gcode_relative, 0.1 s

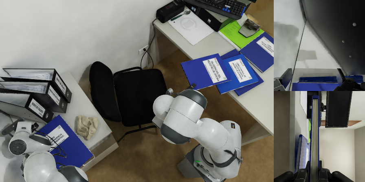R 364 -516 105, 16 -99 0, 0 1 100, 19. L 745 456 86, 53 5 -85, 10 -100 0, 89. Camera 137 105 1358, 31 -23 -92, -60 -80 0

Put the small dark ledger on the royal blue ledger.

T1 G91 G1 X-0.7 Y-12.8 Z-0.1 A0.0 B0.0 C-1.8 S0.0
T2 G91 G1 X0.0 Y0.0 Z0.0 A0.0 B0.0 C0.0 S89.4
